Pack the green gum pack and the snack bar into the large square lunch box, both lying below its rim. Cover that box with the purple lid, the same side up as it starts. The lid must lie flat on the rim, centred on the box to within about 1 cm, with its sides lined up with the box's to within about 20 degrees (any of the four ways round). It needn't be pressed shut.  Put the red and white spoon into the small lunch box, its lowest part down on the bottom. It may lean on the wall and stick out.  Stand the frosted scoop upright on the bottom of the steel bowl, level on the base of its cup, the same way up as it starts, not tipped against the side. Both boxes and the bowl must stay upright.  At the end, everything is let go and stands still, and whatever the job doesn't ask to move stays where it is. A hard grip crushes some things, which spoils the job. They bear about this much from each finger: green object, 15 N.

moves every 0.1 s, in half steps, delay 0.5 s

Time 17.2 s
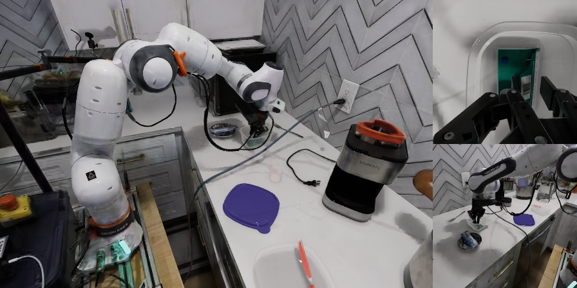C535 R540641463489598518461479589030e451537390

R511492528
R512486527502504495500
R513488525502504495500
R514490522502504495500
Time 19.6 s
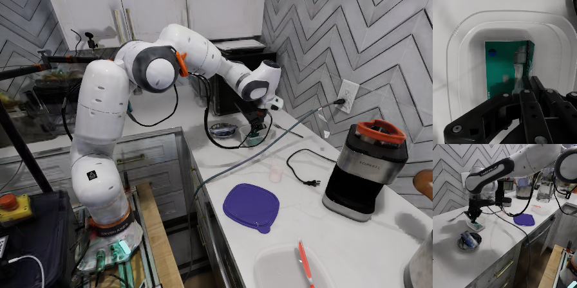C535 R541640468491598520461478589007e452538392

R499500498500500500494
R499500498500500500494
hold
hold
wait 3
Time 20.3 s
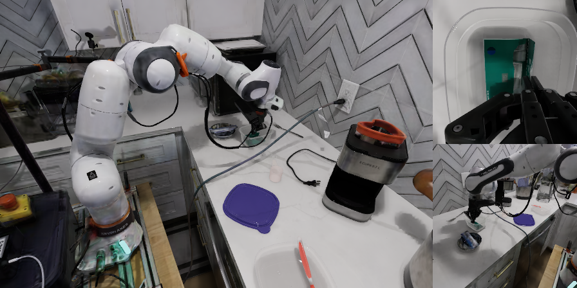C535 R541640469491598520460478589002e452538392

hold
hold
hold
hold
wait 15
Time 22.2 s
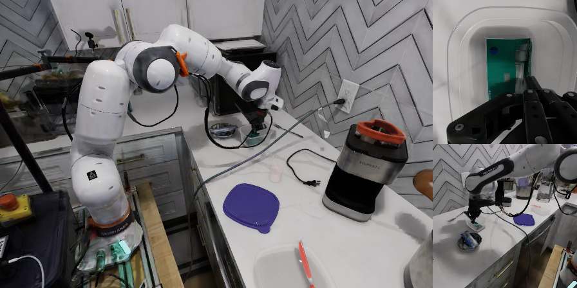C535 R541640468491598520460478589002e452538392

hold
R501482493
R504464486
R508442480
R508424473
R505400475
R503382480
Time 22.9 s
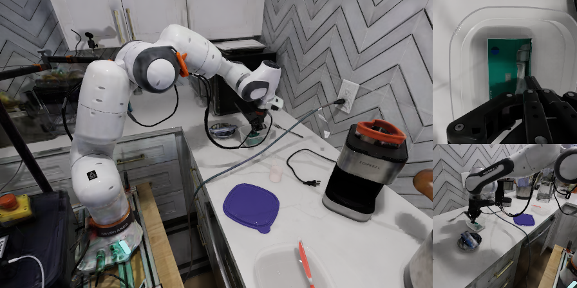C535 R541640468491598520460478589002e452538392

R502366487
R501356493
R500358479495496503498
R501362463495492503498
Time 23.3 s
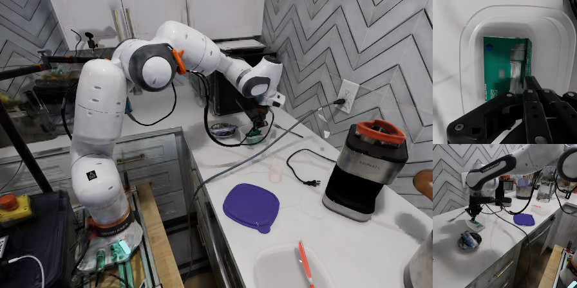C535 R543632466492597521461478589002e450535390

R501394418495482503498
R501424379495472503498
R499450351495466503498
R496462339495462503498
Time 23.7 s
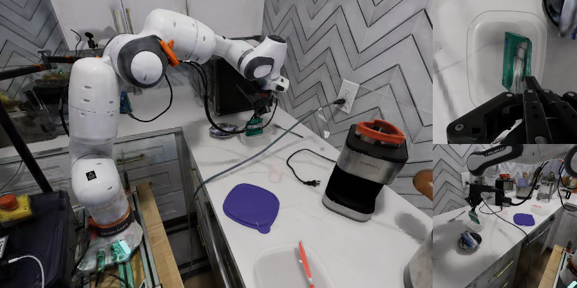C535 R542612465492597522459477588002e446532386

R486474335496458502498
R478480337496456502498
R474488337496456502498
R472494338496456502498
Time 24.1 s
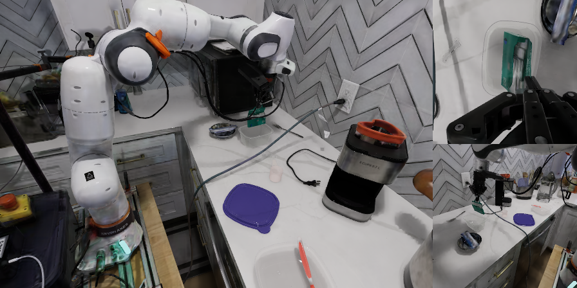C535 R543598451490597520451477584002e443529382

R473500340496456502498
R475502339498456501498
R476506341498456501498
R476506341498458501498
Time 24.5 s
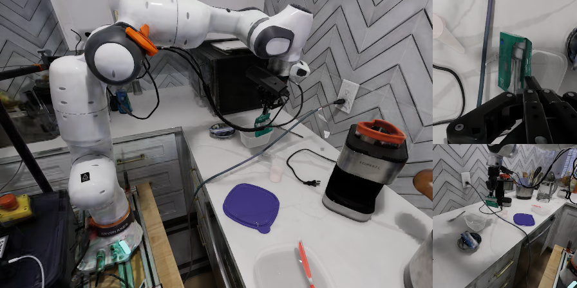C535 R543596430486597518437478575002e440527376

R476508341496458502498
R477510342496456502498
R478510344498456501498
R479512346499456503498
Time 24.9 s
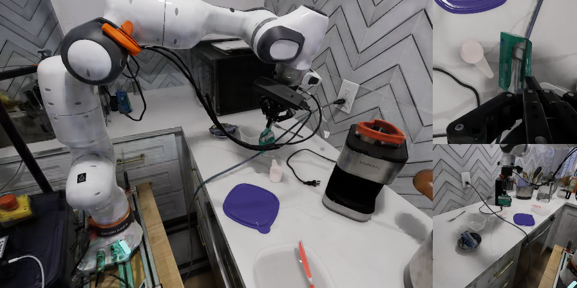C535 R542596406484598514423478560002e436524370

R480512345499456503498
R480512345497458504498
R483514346497458504498
R484514347499458503498
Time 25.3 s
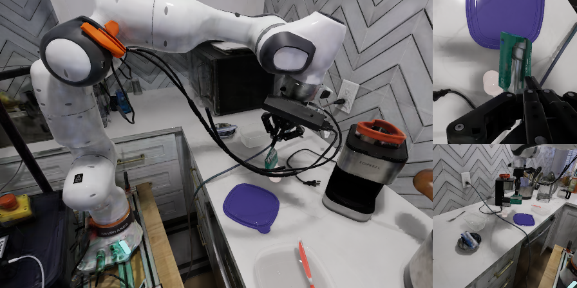C535 R540599381482598510412479543002e434523366

R489518347499456503498
R494520344498456501498
R502524342496456502498
R506526342496458500498
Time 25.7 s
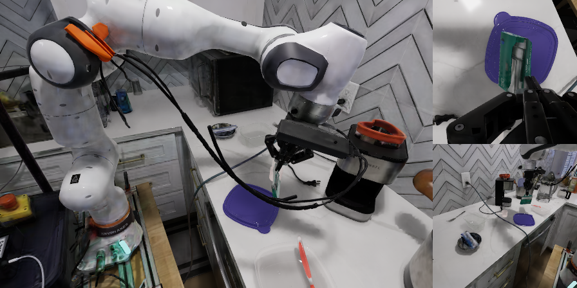C535 R538602354480598505405479522002e433523363

R509526348496460500498
R514524352497460499498
R515516381498468501498
R519508404496474502498
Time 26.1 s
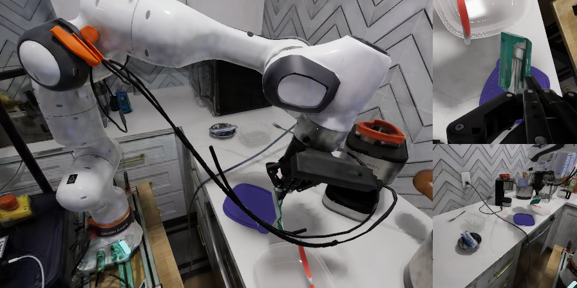C535 R534604334478598502402478504002e434523360

R524500439496482500498
R527494465496488500498
R525492480496492500498
R523490483496494500498
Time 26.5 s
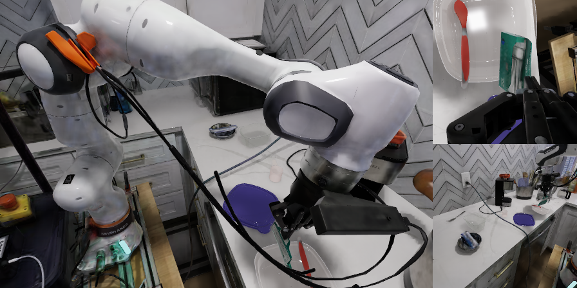C535 R532610310479598499404479484002e437525357

R521490484496496500498
R521492484494496501498
R518494486
R513498491
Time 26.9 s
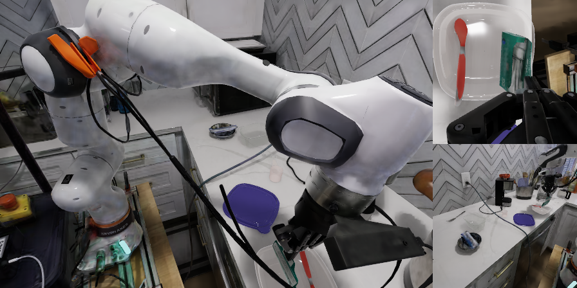C535 R532611304479598498405479478002e439526355

R507500496
hold
R496498502
R493496504
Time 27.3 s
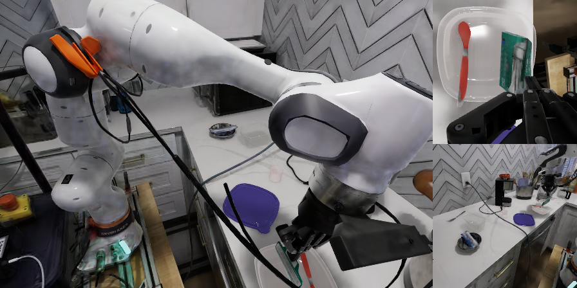C535 R534610303479598496405479477002e440526355

R493496504
R493496504
R493496504
R493496504
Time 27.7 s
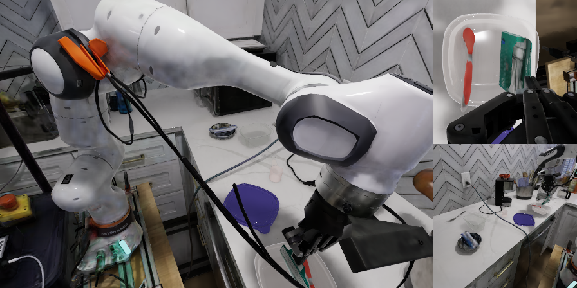C535 R536610302479598494405478477002e442527355

R495498503
R496498502
R496498502
R496498502
R496498502
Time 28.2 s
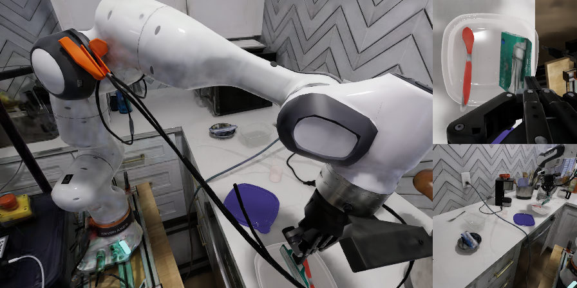C535 R535610302478597494405478477002e442527355

hold
hold
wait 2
R498504501
R496524502
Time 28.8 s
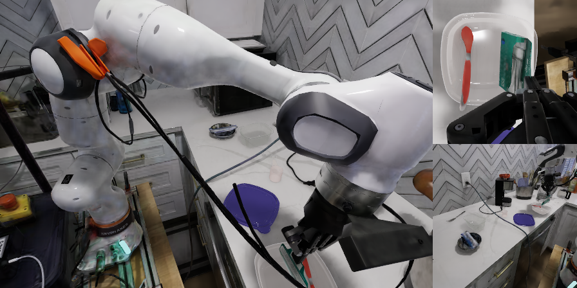C535 R535610302479598494405478477002e442527355

R496546502
R499574503
R504592500
R505596497500502496498
R506594494
R498576492500504496498
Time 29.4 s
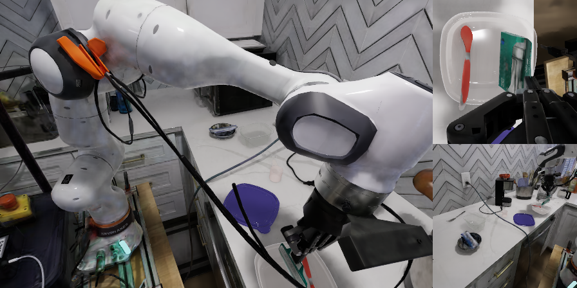C535 R534610303478597495405477477002e442527355

R493560490499504494498
R487548489499504494498
R487542489499504494498
R485542490499502494498
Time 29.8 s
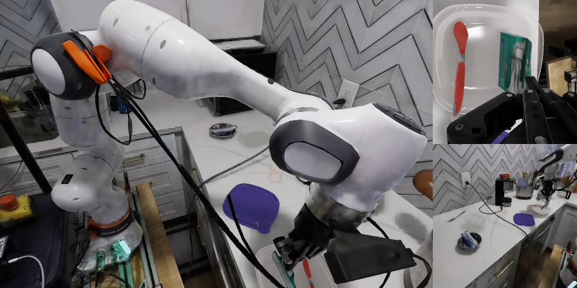C535 R532621303477597495406476476002e443527355

R486542491499502494498
R489542492498502492498
R494542492498500492498
R499530494498500492498
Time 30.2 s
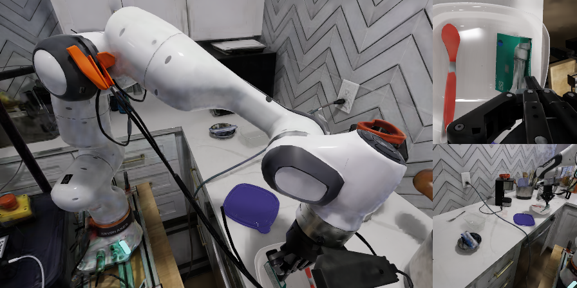C535 R530630302476597495406475476002e443527355

R502518495499500494498
R505508493499500494498
R508504494499500494498
R508504494499500494498
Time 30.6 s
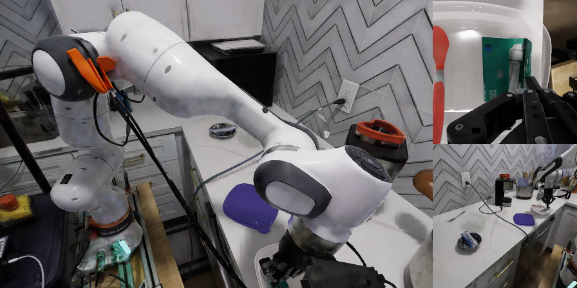C535 R527637302476597496406476477002e443527355

R508504494499500494498
R506502494
R503502496
hold
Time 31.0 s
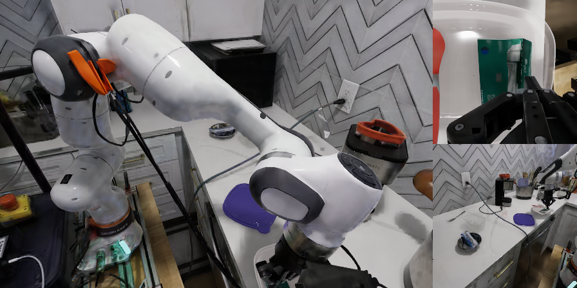C535 R526639302476597496406476477002e443527355

hold
hold
hold
hold
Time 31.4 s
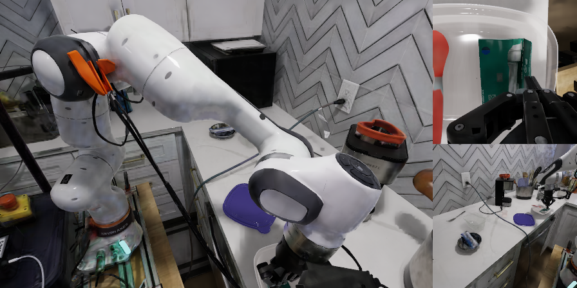C535 R527639301478597495405477477002e443527355

hold
hold
hold
hold
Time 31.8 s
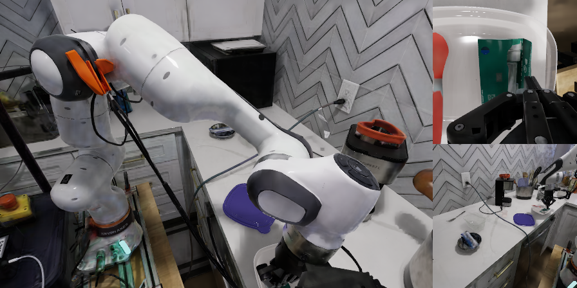C535 R527639300479598495405478477002e443527355

hold
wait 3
R500500500500500500514
R500500500500500500512
R500500500500500500509
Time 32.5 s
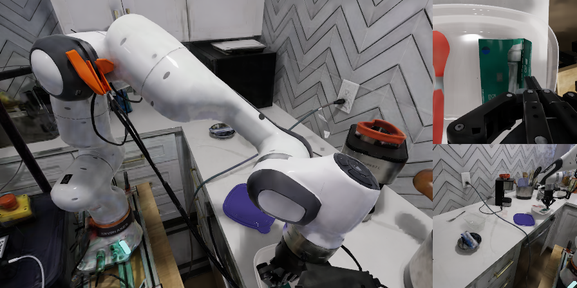C535 R527639301479598495405478477002e443527355

hold
hold
hold
hold
hold
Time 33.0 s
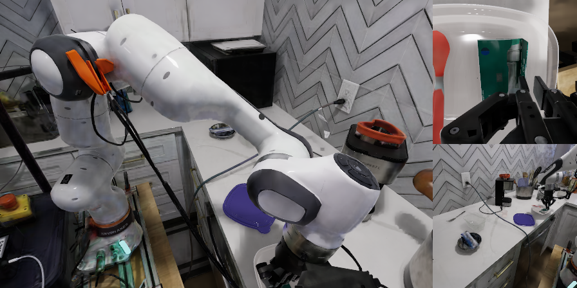C535 R527639301479598495405478477014e443527355

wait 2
R500480500
R500460500
R525440514501506493514
R551424527502510487514
R588438550505518479511
R617458567506524474500
R615502566503524476500
R605540553502522478500
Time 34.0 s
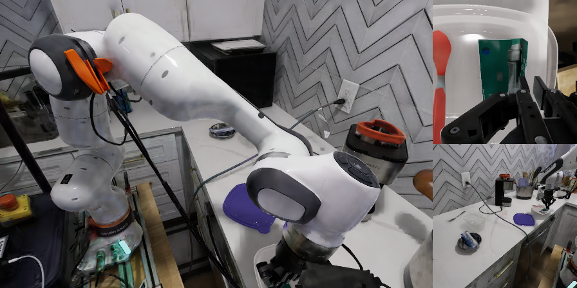C535 R528637301480598495405480477015e442527355

R571568528499516489500
R542580507498512496500
R523576497498508501500
R513566495498506501500
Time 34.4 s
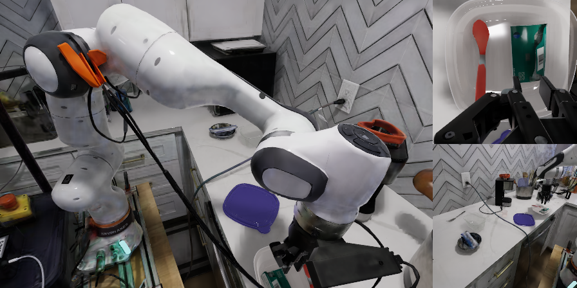C535 R539629308493600499402493483028e440526356

R512542496
R511524499
R509512500
R510508502
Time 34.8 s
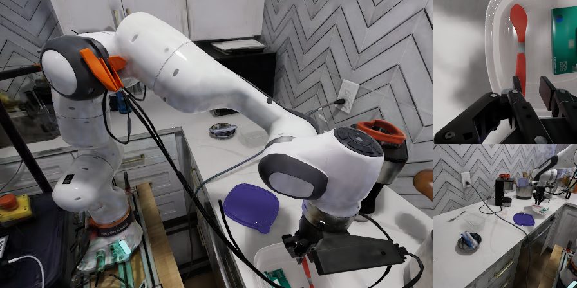C535 R549636314500600500401500489028e445528357

R508508502
R507508501
R505508497
R504506495
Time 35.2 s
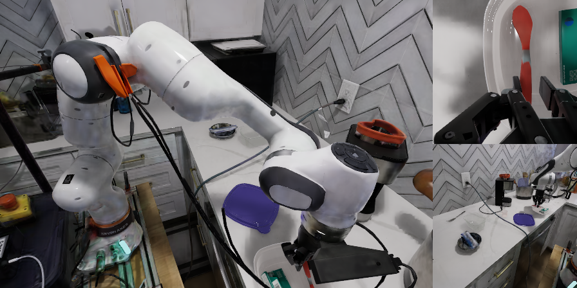C535 R549642313500600500401500490028e448530357

R504502495
R503500496
R504496498
R504496498
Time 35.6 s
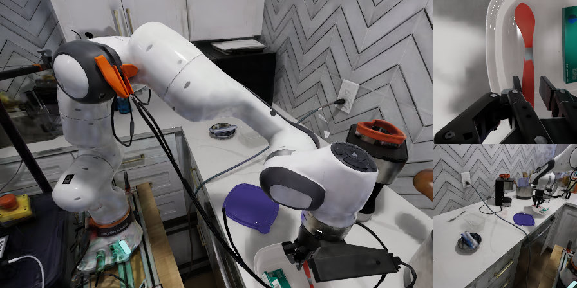C535 R550642314500600500400500491028e448530357

R504496498
hold
hold
hold
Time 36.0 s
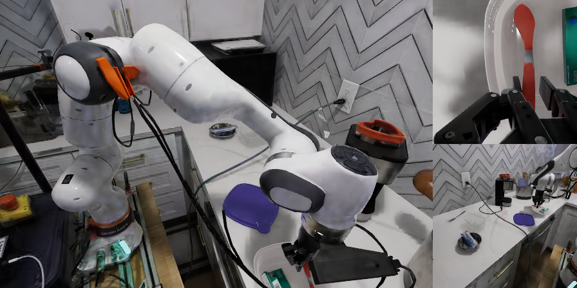C535 R550643314500600500400500491028e449530357

hold
hold
hold
hold
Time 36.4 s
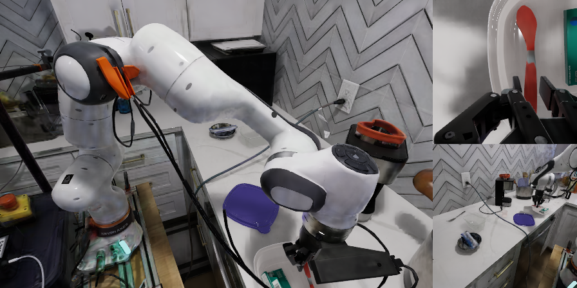C535 R551642313500600500400500491028e449530357

R498500501501500502472
R498500501501500502472
R498500501501500502476
R496500502501500502486
R496500502501500502488
R496500502500500500488
R498500501500500500488
